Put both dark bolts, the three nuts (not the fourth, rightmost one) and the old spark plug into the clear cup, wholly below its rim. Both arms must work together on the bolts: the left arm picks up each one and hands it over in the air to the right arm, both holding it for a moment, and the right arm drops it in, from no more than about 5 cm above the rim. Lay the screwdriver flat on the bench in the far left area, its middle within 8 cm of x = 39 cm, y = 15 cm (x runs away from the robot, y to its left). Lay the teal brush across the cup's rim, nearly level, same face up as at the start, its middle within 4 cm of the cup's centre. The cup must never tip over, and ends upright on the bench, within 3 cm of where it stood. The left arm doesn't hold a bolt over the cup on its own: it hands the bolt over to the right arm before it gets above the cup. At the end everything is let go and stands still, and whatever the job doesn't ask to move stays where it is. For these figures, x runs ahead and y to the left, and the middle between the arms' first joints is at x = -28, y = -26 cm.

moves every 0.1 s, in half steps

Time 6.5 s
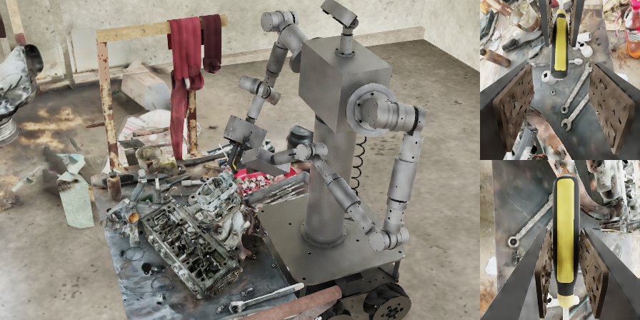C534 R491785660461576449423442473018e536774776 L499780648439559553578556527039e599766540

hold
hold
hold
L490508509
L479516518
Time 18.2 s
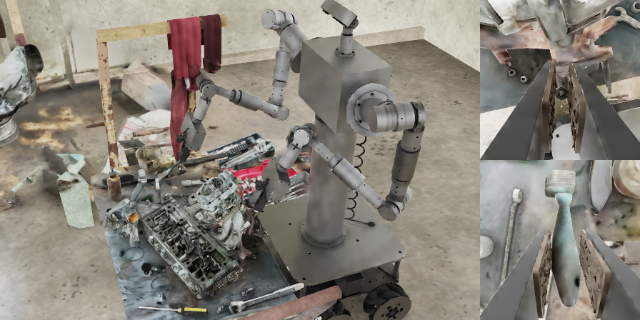C534 R442796689465593495478497597020e540769734 L511794611455589493490502599008e615773583

R503480486496574488490e445486464 L456496620499496502493
R495488496496542499490e479492480 L474502569e435502509
R500496494494542498490 L474508569501498498493e426500499
R501498496494536498490e493492483 L476508549e440498502
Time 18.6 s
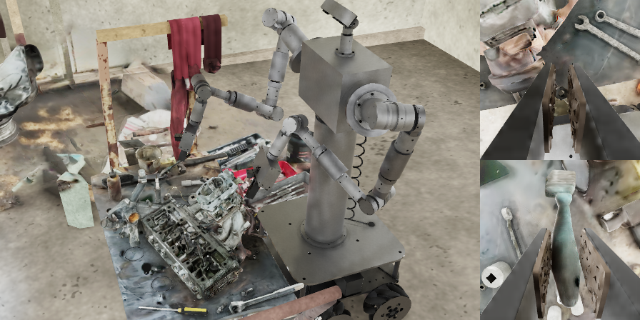C534 R442794689469595505517500599020e534767727 L504795629456589492488502599008e602772589

R499496496498506499490e493500502 L491496518e465500484
R501498498496536499490 L484534539501496496493
R501500498496536501490e492494487 L484534539e462496499
R502498494500506500490e492502504 L496508511e463500472
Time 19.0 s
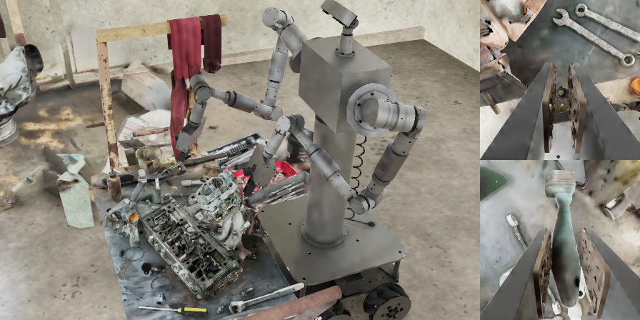C534 R442794688470595508533503594019e532766725 L502799635458590493486501599008e594772589

R500498500496538499490 L483534536499500496493
R495510507501570503490 L470576562503498491493
R492518510513572507490e458486481 L466594556506496489493e446490502
R490526518523554508490e445494500 L472586532505498491493e444492478
